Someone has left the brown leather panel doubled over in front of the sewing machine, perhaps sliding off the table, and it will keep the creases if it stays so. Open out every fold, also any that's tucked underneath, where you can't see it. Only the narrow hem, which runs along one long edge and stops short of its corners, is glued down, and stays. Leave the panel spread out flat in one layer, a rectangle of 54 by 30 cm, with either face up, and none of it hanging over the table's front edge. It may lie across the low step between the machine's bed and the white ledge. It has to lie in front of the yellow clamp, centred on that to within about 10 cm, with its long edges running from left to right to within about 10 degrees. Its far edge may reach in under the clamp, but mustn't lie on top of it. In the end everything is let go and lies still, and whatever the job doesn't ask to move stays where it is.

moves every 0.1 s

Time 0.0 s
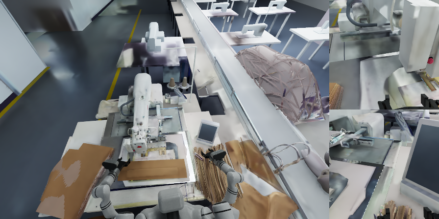C549 R579777379471558576593499537062e591763278 L419778362514559579599499483062e425762260

R486500494498493497481 L501502497498507503482
R472500489496486494481 L502503494495515505482
R466498488496483492489 L500503493494517506489
R468498487496484492500 L499503493494517507500
R468499487496484493500 L501504493494517507500
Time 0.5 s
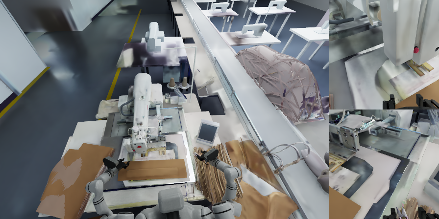C549 R564777373460567562581493559044e594760284 L421780359528568568590506457044e415755264

R467499487496483493500 L501503493494517506500
R481499493498490495500 L499501496496509504500
R481500493498491495500 L499502496497509504500
R473503489496487494500 L502505493496514505500
R478500492498490496500 L500503495496509503500
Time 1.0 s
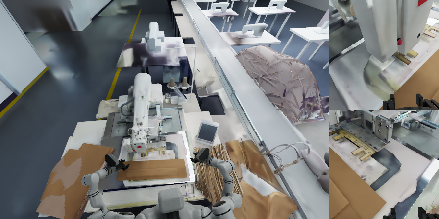C549 R551778367455575549565490575044e595756294 L422782356536575556577509437044e408748269

R479501492498490496500 L500503496496510504500
R471503488496487494500 L502505493495515505500
R477501492497490495500 L501502496496510504500
R478502493498490495500 L500503496496509504500
R473506489497487494500 L501506493496514505500
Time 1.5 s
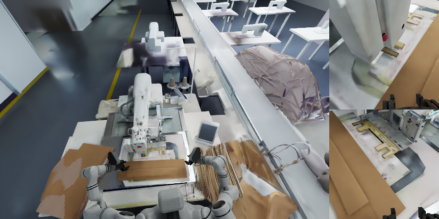C549 R538780362454582535548490587044e593752302 L423785353540582541561510421044e404741275

R479503492498490496500 L500503496497510503500
R479507492497490496500 L501504497496510504500
R473513489496486494500 L502508494495514506500
R479508492497490496500e494491513 L501505496497509504500
R480508492497490496500e493491513 L500505496496510503500
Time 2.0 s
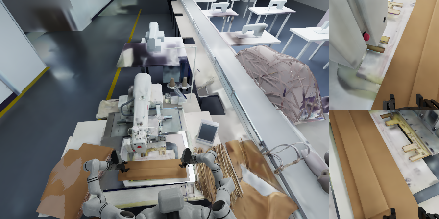C549 R527785358455587521529492595044e588749310 L424788350541587527542508410044e403736282

R477512491497488494500 L500509494495514505500
R479509493498490496500 L500504498497509504500
R484509495498491497500 L501505498497509503500
R486512495497491496500 L500509496496510504500
R486510495497491496500 L500507498496509504500
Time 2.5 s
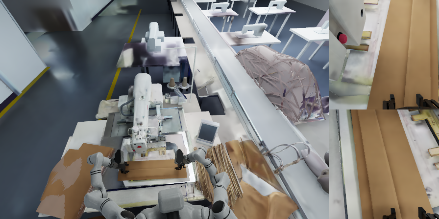C549 R519791354459591509512495599044e582746315 L424792348539591514524505403044e405731289

R491506497498494497500 L500504499498506502500
R494506498499495498500 L500504499498505502500
R495508498499494498500 L499506498498506503500
R496507498498495498500 L500505500498505502500
R497506498499496498500 L501505500498504501500
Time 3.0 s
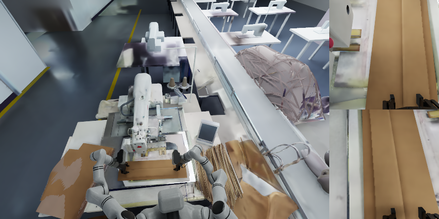C549 R516794353463593502501498600044e578744318 L424795348536593507513502401044e407729294

R497506499499496498500 L501505500499504501500
R497506499499496498500 L501505500499504502500
R496505499499496498500 L500505500498504502500
R497503499499497499500 L500503500499503501500
hold
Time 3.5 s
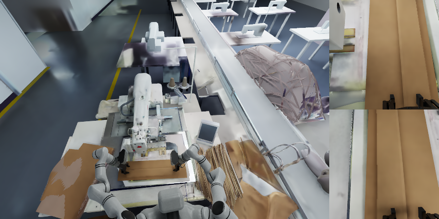C549 R515797352466594498494500600044e576742319 L424797347534594502506500400044e408727297

hold
hold
hold
R500502500 L500503500
R500504500 L500504500
R501505500 L500504500
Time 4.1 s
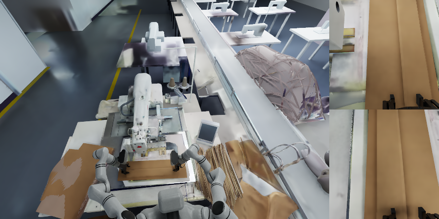C549 R514798353466594498494500600044e575743319 L424798348534594502506500400044e409728297

R501505500 L500504500
R501504499 L500504499
R501504499 L500504499
R501504500 L500503499
R501504500 L500503500
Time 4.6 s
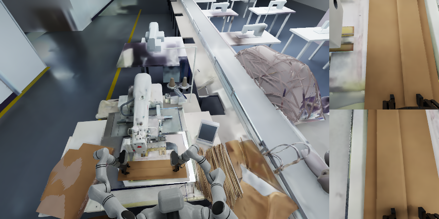C549 R514799353466594498494500600044e575743319 L424799347534594502506500400044e409728296

R501504499 L500503500
R501504499 L500503500
R501504499 L500503500
R500500500 L500500500
L500500500
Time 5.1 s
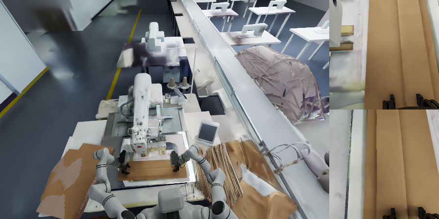C549 R514800353465594498494500600044e575744318 L424800348534594502506500400044e409729297

hold
hold
hold
R501498500 L500499500
R501497500 L500497500
R500498500500500500460 L500498500500500500460
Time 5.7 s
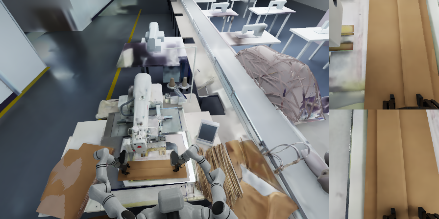C549 R514799352466594498494500600037e575743319 L424800347534594502506500400037e409729297

R500499501501500501460 L500498500500500500460
R500499501500500501471 L500499501500500500470
R501500501500500500490 L500501501501500500486
R501500500500500499491 L499503500500500500492
R501500500500500500491 L499503500500500500492
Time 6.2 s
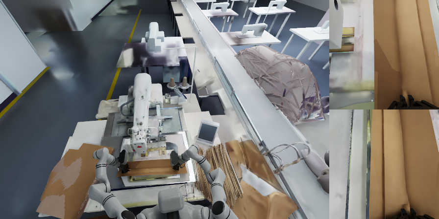C549 R514799353465594498494500600009e575743319 L424799348535594502505500400009e409728297

R501501500500500500491 L499502500500500501492
L499502500
L500502500
L500502500
L499503500
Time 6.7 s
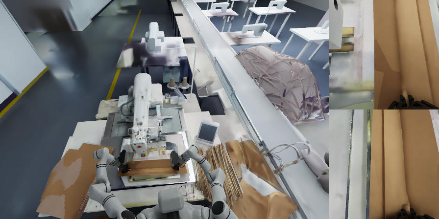C549 R514799353465594498494500600009e575743319 L424799348534594502505500400009e409728297

L499502500
L499502500
L499502500
L499502500
R501485499501500499491 L500487499501499500492
R501470499502500499491 L500472499502499500492
R499455501504499500491 L497457499504500500492
R498448500505499501491 L496450499505500501492
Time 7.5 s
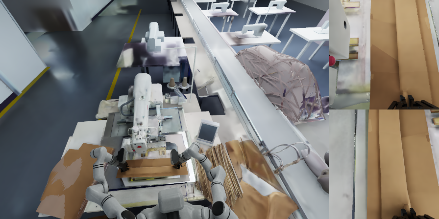C549 R515786352466594501495498600009e575737322 L425786347535594506507503400009e406724295

R498443500506499501491 L496446499505500501492
R500443500506499500491 L497444499505500501492
R500442500507498500491e506456517 L498442499506500502492e487465495
R499442500507498500491e508451515 L497442499506501502492e488461493
R499440501507499501491 L496441498506501501492
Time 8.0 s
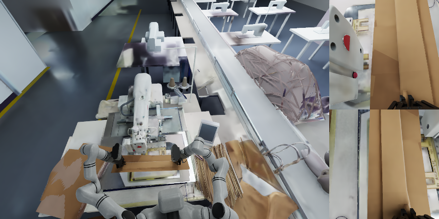C549 R514757351465593509494488599009e576718329 L425758346534593514506512401009e401710293

R500441499507499501491 L497442497506499501492
R500442498506499500491 L498443496506499501492
R500442498506499500491e503445500 L498443496506500502492e498456490
R500442497507499500491e506443495 L498442496506500502492e501453488
R501440499507499501491 L497439498507499501492
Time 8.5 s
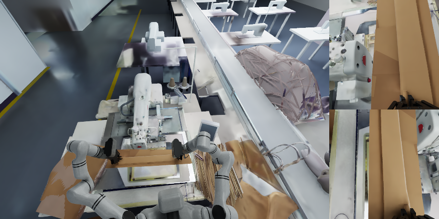C549 R514728350464592518494478597009e576696331 L425729344534591522506522403009e401691291

R501464499504499500491 L498464498504499501492
R501488499 L499488499
R501499498 L498499499
L498500499
L498500499
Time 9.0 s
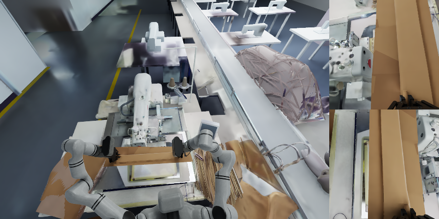C549 R514723350464591520494476597009e575689329 L425723344533591525507524403009e402686290

L498500499
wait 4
R501515500499500500491 L499515501499500500492
R500530501497500499491 L498530502497500500492
R501537502496500499491 L499537502496500500492
R501537501496500499491e519518499 L499536502496500500492e492515492
R501538501496501500491e521515498 L499537502496500500492e492512491
